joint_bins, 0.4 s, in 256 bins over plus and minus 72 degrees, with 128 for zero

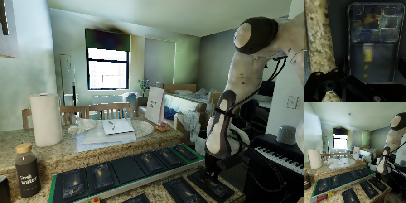R joints -21 33 1 -146 -16 180 -5, 399 -117 12, -1 0 -100, -4 100 0, 86. Camera -20 470 547, 85 -48 -20, -48 -87 4

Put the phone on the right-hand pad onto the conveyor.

125 120 131 125 128 124 127 179
